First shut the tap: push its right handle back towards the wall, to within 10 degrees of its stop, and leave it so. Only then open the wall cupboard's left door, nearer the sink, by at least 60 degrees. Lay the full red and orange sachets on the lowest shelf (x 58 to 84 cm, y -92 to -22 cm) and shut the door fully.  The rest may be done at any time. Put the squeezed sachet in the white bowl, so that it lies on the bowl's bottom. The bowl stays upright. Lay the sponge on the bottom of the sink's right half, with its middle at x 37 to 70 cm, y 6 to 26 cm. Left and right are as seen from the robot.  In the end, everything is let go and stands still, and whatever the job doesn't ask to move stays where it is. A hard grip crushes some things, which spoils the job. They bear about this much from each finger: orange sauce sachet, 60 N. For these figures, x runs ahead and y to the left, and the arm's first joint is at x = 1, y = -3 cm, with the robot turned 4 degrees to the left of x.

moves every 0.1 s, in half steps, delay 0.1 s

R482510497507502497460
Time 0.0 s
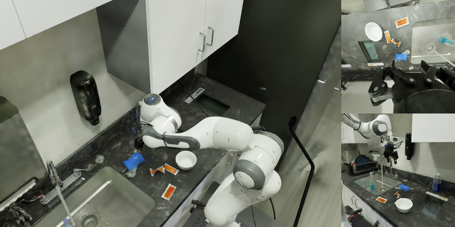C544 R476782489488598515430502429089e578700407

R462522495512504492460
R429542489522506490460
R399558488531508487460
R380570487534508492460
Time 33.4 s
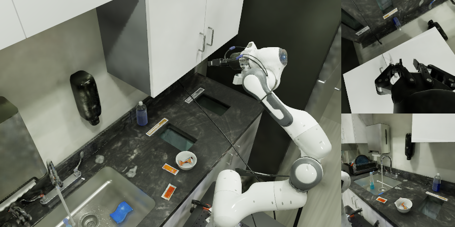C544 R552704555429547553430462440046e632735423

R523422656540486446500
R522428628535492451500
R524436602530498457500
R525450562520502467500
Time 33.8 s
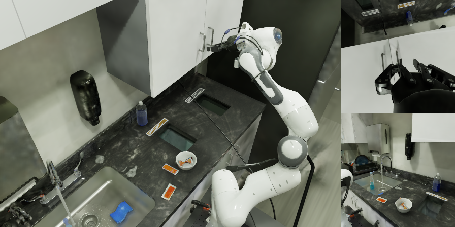C544 R551697576433550554432486428046e623729442

R528464534512506476500
R530474516507506481500
R529480509507506485500
R525484509506506487500
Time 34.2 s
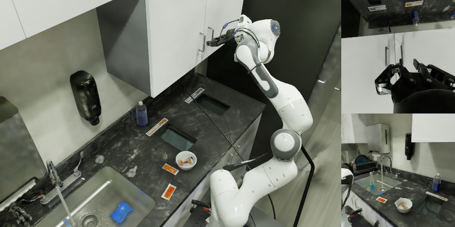C544 R552693581436552556432495427046e618726447

R521486508504506489500
R515490505504506491500
R509492504501504492500
R504496503
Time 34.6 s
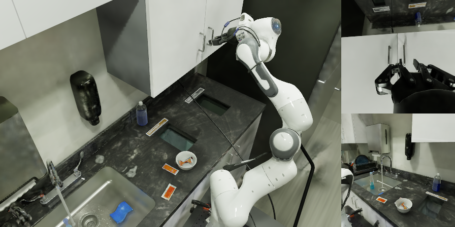C544 R554692582439553558431499428046e617725447

hold
hold
hold
hold
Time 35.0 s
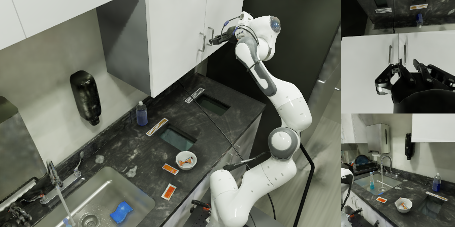C544 R554691583441555559430501429046e616723447

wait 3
R486510510
R476520522
R461534538
R450540550
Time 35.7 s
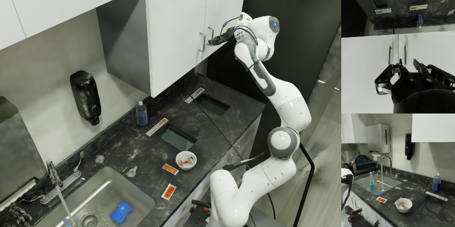C544 R553694584441556558430500428046e615724448

R450536552
R453532548505502505500
R465522538505504505500
R472516530506504503500
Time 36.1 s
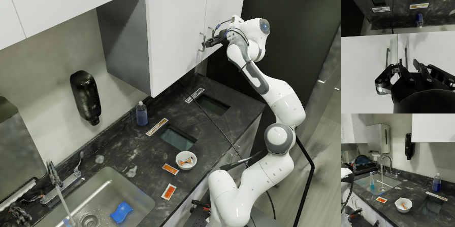C544 R546700590440556557431500427046e613725453

R484508520504504503500
R490504512504504503500
R494498509504504503500
R497496508504504503500
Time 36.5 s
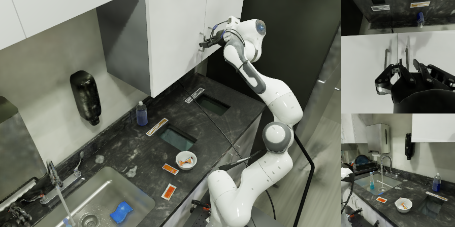C544 R544702593440556557431500427046e613725455

R497496508504504503500
R497496508504504503500
R497498506504504503500
R495502503
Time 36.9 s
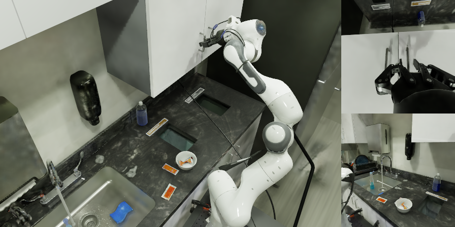C544 R544701593440555558431500428046e613725455

R498504500
R500504498
R503502496
R505502497
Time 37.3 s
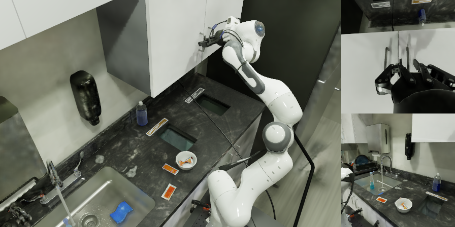C544 R543702594440554559430500428046e613725455

R505500497
R503500496
hold
hold
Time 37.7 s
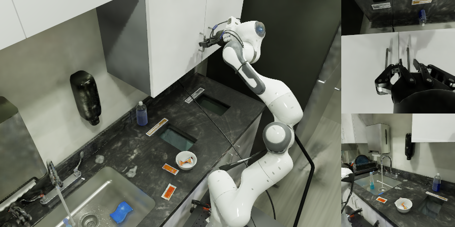C544 R544702594440554559430500429046e613725454

R498498498
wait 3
R498498498500500502460
R498498500500500502460
R498500500500500502460
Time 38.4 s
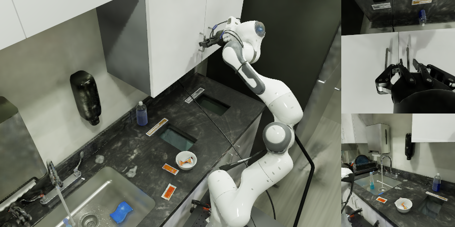C544 R543702594440554559430500429037e613725454

R500500500500500500469
R500500500500498500479
R500500500500498500489
R500500500500500500491
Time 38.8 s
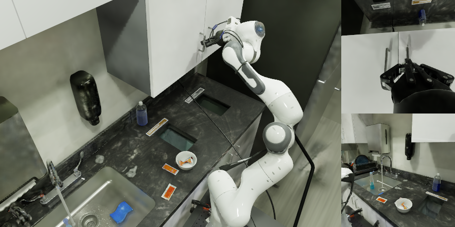C544 R543702593440554559430500429009e613725454

R500500500500500500491
R515500486500504500491
R532500471500510500491
R557500441500518500491
R578500417500526500491
R588500394500532500491
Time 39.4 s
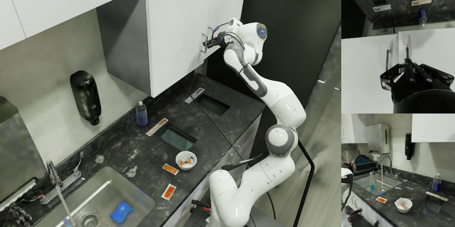C544 R547702590443554562426500432009e616724448

R591500380500536498491
R584500373502536498491
R576500370504536499491
R567500366504534501491
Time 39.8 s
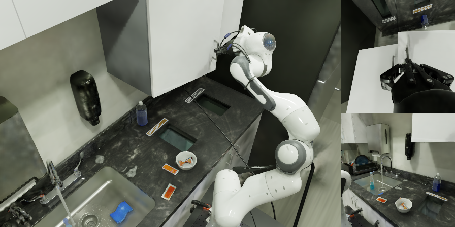C544 R560702573456556570415499447009e621722426

R559500362504532501491
R550500357504532501491
R543500351504532501491
R534500348504532501491
